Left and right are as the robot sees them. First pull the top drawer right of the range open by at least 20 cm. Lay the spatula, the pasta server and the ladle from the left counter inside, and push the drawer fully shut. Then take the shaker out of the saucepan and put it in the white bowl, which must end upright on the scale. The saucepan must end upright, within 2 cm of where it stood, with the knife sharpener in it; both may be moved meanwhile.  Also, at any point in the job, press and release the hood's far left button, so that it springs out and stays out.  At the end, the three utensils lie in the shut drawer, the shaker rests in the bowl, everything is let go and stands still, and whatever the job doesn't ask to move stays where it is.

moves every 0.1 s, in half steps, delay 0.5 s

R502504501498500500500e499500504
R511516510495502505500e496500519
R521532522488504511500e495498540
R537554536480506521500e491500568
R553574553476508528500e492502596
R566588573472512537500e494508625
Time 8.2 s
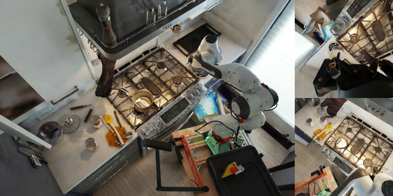C562 R596797485499597523400498505088e632711358

R581600590473514543500e504516649
R593612601475518551500e517528669
R610622610480522556500e532542680
R629630614487526558500e547556682
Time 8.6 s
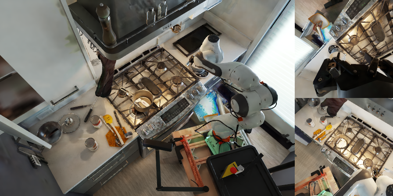C562 R600804486493598516401491509088e632711363

R648636613496530561500e568572679
R663640610504534561500e587588671
R678644604512538559500e604602656
R694646594521542553500e615614640
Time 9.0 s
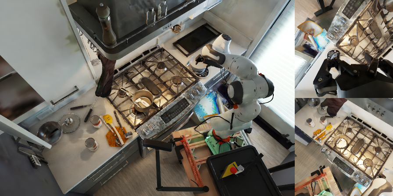C562 R614820497470595507407470522088e634713381

R707646579526544543500e622622617
R712644564531546536500e623626595
R709638544531544528500e620626575
R698628530531542519500e611622554
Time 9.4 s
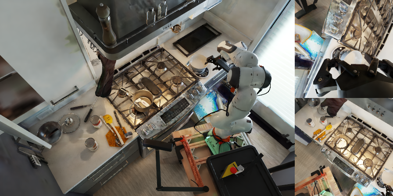C562 R639841509447583515426445538088e644723403

R681616517529538512500e599612538
R652596510527534508500e584598526
R619574507522526505500e565580516
R581546512515516503500e543558510
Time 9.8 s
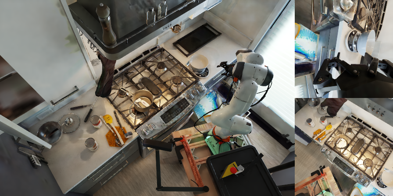C562 R671864516439569540449428547088e660738417

R545520518511508502500e524536507
R522500524508502500500
R509492522506500501500
R506490519506500501500
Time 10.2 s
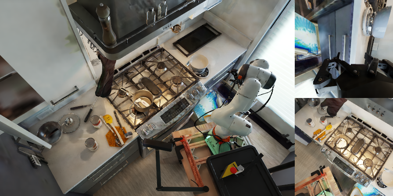C562 R695882514446561559461421547088e672751422

R504492516506500501500
R503494514
R503496512
R504500507
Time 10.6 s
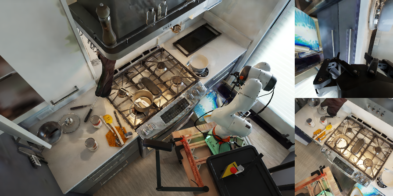C562 R701885514448559562463420547088e676755423

R503502503
hold
hold
hold
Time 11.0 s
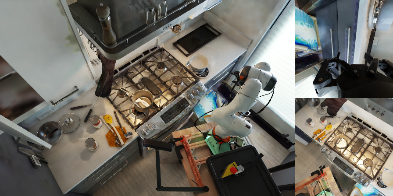C562 R701884515448558563463419545088e676756423

hold
hold
hold
hold
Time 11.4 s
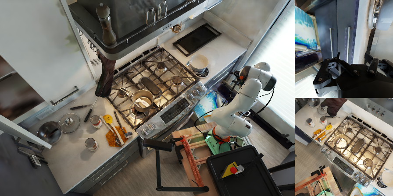C562 R701885516448558563463418544088e676756423

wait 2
R486516518500500502460
R470534538500500502460
R470536538500500500460
R460550550498500499460
R460560559497500497468
R473552550497502497478
R470558556497502495487
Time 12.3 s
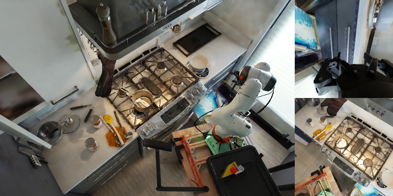C562 R700885517448557564464418544076e676758424

R471562560497504495500
R479552550497504495500
R472556556495504495500
R468560559495504497500
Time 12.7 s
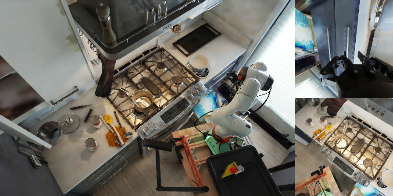C562 R693890523446555563465417543038e675763427

R473552553495504497500
R478548546495504497500
R490536535495506497500
R498526527495506497500
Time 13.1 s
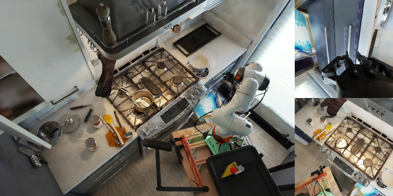C562 R688897530446555563464417542034e674769431

R505518519495506497466
R506514515495506497466
R505512511493506496469
R504512509493506497479
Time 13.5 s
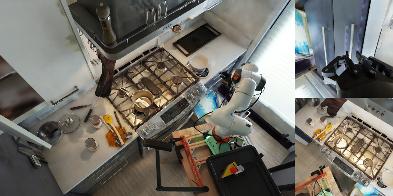C562 R684902535445555563464417541034e673775433

R502508510495506497488
R502508510495506497488
R509510502495506497488
R517510492495506497490
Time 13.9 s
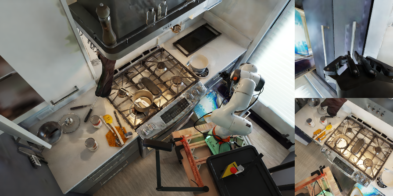C562 R684903536446555563464417542013e672777434

R536510469495506497490
R555508446495506497490
R570508428495506497490
R585508408495504495490
R595510396492504494490
R596510393492504492490
R598510393491504490490
R596510393491504490490
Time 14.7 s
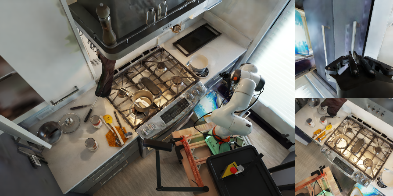C562 R685903535445554564465416541013e674777433

R590510401491504490490
R588510401491504490490
R588508403491504490490
R585508406491504490490
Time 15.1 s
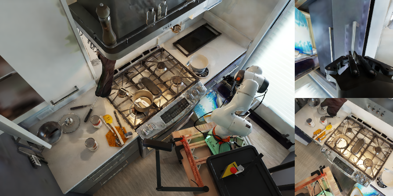C562 R694903524444553564466415541013e679775429

R587508406491504490490
R588508403491504490490
R585508406491504490490
R586508404491504490490
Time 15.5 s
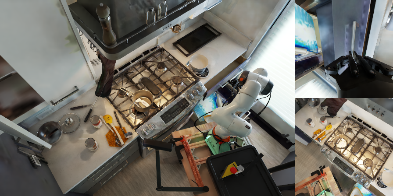C562 R704903512444553564466415541013e684773426

R586508404491504490490
R585508406491504490490
R585508406492504492490
R585508406492502492490
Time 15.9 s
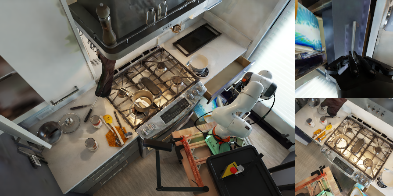C562 R713903501445553564466415541013e688773422

R582508411492502492490
R569508426492502494490
R554508442495500495490
R538508462495500495490
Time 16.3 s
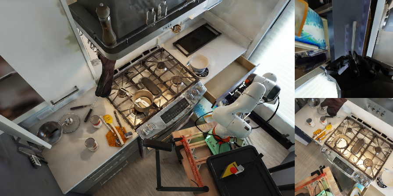C562 R722903490446554565466416541013e692772418

R527508475495498497490
R518508488495498497517
R513508493495498497517
R513508493495498497517
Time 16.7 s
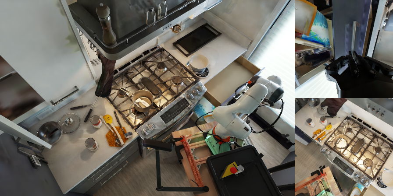C562 R731903479448555565465417543013e695772414

R509508494496498499508
R524484470494498499500
R543460447494498499500
R535418447493496496500
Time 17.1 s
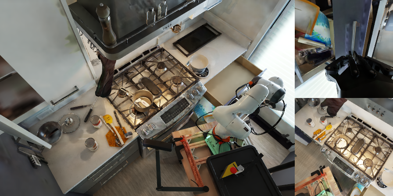C562 R733903477448555565465417543022e697772412

R515378459490496494500
R479346489487496489500
R443330511482496486500
R435370513485498489500
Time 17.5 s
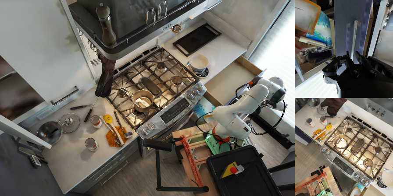C562 R736903474449557564463418543030e697771412

R425376513482498484500
R421380506479498482500
R418368501478496476500
R417350503477494472500
